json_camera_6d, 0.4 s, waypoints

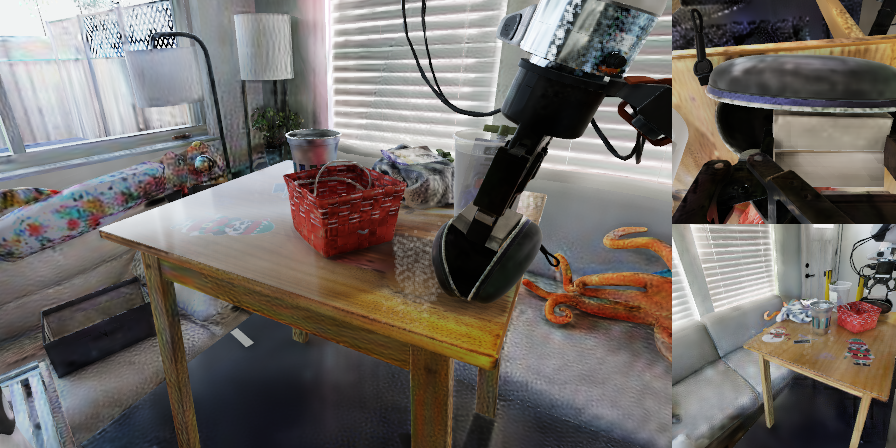R 166 1 434, -21 83 52, -57 33 -75, 75. Camera 248, -2 -92 -39
{"arm": {"position": [0.166, 0.001, 0.434], "rotation": [0.793, 0.458, -0.401, -0.570, 0.328, -0.753], "gripper": 0.075}}

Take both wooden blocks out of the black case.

{"arm": {"position": [0.171, -0.055, 0.417], "rotation": [0.829, 0.353, -0.433, -0.545, 0.338, -0.767], "gripper": 0.036}}
